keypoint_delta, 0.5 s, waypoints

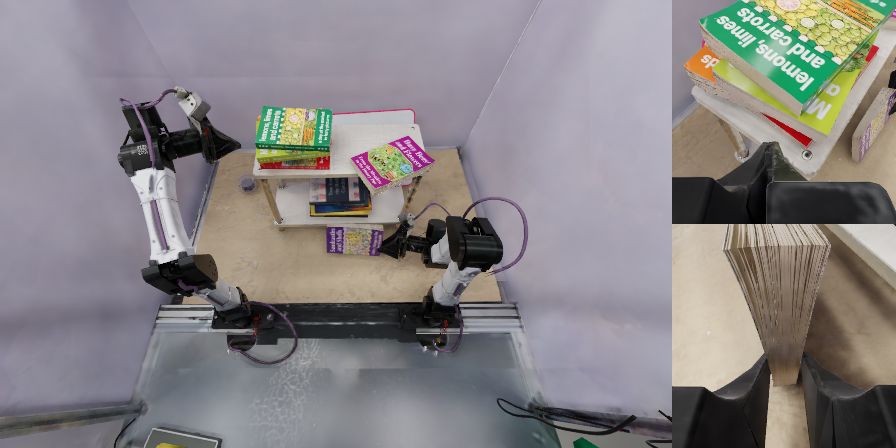R 157 906 419, -95 15 27, 31 36 88, 22. L -264 516 533, 78 23 58, 60 -1 -80, 0. Camera 952, -1 87 49, 100 1 0

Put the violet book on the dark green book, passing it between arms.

R502498503504512489485488454 L500500500
